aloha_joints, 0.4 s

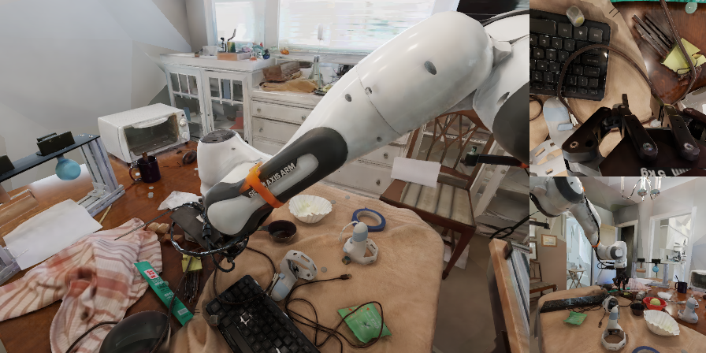R joints 27 59 -18 -78 17 137 106, 722 169 87, 6 -2 -100, 98 -19 6, 38. Camera 386 519 616, 45 -73 -52, -85 -52 0
[0.472, 1.024, -0.307, -1.359, 0.300, 2.399, 1.859, 0.44]

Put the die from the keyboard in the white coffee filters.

[0.578, 0.984, -0.309, -1.419, 0.325, 2.371, 2.036, 0.43]
